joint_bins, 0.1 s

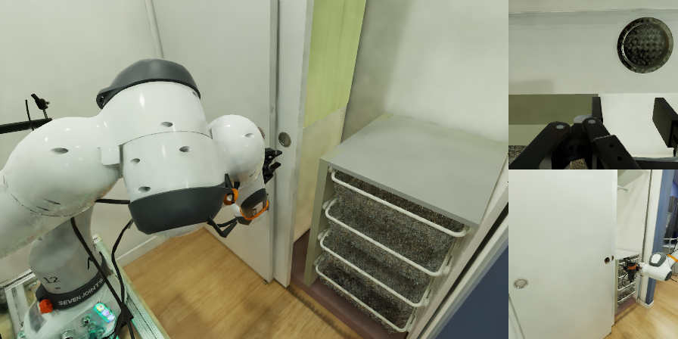R joints 109 -55 -121 -136 158 118 -126, 660 -15 12, 100 2 -3, 3 -4 100, 47. Camera 29 -536 511, 58 59 -56, 70 -71 -2

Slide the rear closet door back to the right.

130 125 130 130 129 127 125 133
